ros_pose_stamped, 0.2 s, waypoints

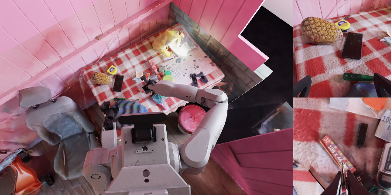R 566 -38 92, 31 14 -94, 54 -84 5, 9. L 445 264 139, 93 5 -35, 5 -100 -1, 88. Camera 4 -17 1365, 35 0 -94, -5 -100 -2
right_pose: {position: {x: 0.5663, y: -0.0385, z: 0.0918}, orientation: {x: -0.945, y: -0.279, z: -0.170, w: 0.026}}
right_gripper: {position: 0.0094}
left_pose: {position: {x: 0.4447, y: 0.2637, z: 0.1394}, orientation: {x: -0.822, y: -0.018, z: -0.568, w: 0.016}}
left_gripper: {position: 0.0880}

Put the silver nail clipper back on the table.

right_pose: {position: {x: 0.5877, y: -0.0576, z: 0.0903}, orientation: {x: -0.952, y: -0.250, z: -0.176, w: 0.025}}
right_gripper: {position: 0.0039}
